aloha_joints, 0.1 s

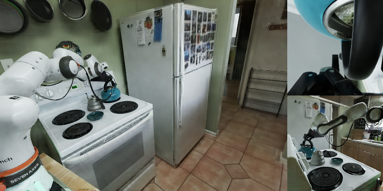R joints 28 62 -5 -52 -12 154 23, 852 393 186, 63 14 -77, -22 98 0, 57. Camera -77 -600 545, 78 51 -37, 52 -85 -8
[0.490, 1.082, -0.082, -0.912, -0.202, 2.690, 0.403, 0.65]

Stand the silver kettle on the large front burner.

[0.493, 1.074, -0.089, -0.924, -0.203, 2.693, 0.412, 0.66]
